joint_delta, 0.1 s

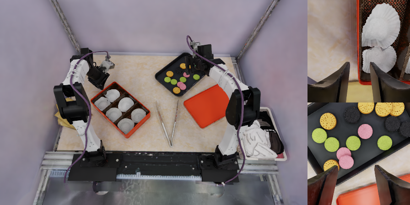R joints 15 109 92 -27 1 -1, 496 -181 164, 68 17 -71, 25 -97 0, 60. L joints 9 111 94 -60 15 49, 402 354 114, 25 -22 -94, -66 -75 0, 33. Camera -149 42 932, 48 0 -88, 2 -100 1

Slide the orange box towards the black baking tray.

R498517518491500504499 L500501492510499500499
